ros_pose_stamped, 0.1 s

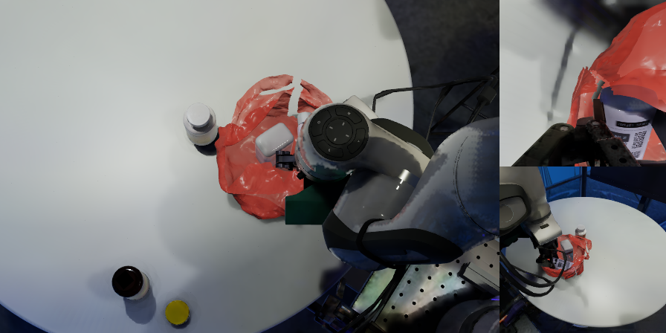R 384 -101 65, 7 -12 -99, 84 54 0, 43. Camera 314 199 1184, 14 -21 -97, -83 -56 0
pose: {position: {x: 0.3842, y: -0.1011, z: 0.0648}, orientation: {x: 0.478, y: 0.875, z: -0.036, w: 0.062}}
gripper: {position: 0.0425}

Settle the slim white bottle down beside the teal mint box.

pose: {position: {x: 0.3927, y: -0.1106, z: 0.0579}, orientation: {x: 0.475, y: 0.877, z: -0.034, w: 0.062}}
gripper: {position: 0.0034}
